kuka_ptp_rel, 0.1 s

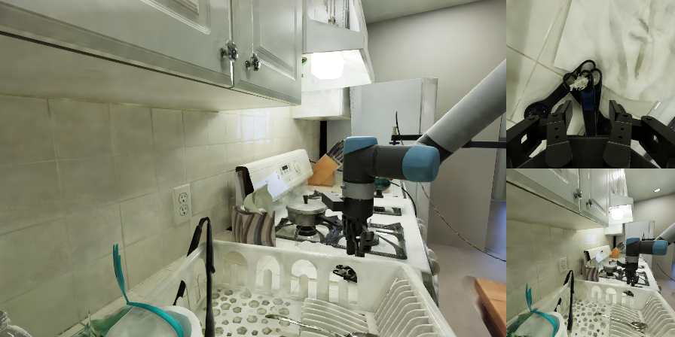R joints -218 -82 131 -139 -90 -49, 414 -152 56, 0 1 -100, 20 -98 -1, 45. Camera 567 486 380, 17 -97 -15, -99 -17 -2

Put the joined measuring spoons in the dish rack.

PTP_REL {A1 -0.05, A2 0.41, A3 0.20, A4 -0.64, A5 0.00, A6 -0.05}
GRIP(45.1)
